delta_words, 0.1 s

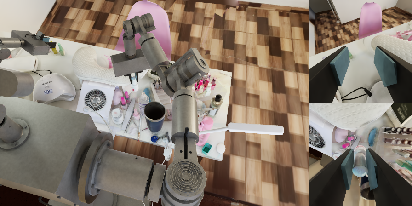R -92 843 618, -1 100 0, 95 1 31, 19. L -515 865 850, 44 64 63, 80 4 -60, 41. Camera 1049, 0 86 51, 100 0 0

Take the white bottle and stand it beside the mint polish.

R left 14 up 20 away 8 tipaway 2 cw 13 tipleft 2 close 13 L right 48 up 16 near 34 tipaway 2 cw 6 tipleft 2 open 3
